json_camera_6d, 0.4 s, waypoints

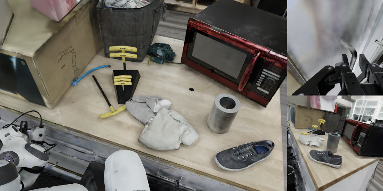R -600 168 1148, -30 -21 93, -22 96 14, 26. Camera 854, -1 -66 -76
{"arm": {"position": [-0.600, 0.168, 1.148], "rotation": [0.928, 0.162, 0.336, -0.221, 0.965, 0.144], "gripper": 0.026}}

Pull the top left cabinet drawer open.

{"arm": {"position": [-0.599, 0.168, 1.146], "rotation": [0.928, 0.164, 0.334, -0.222, 0.965, 0.143], "gripper": 0.026}}
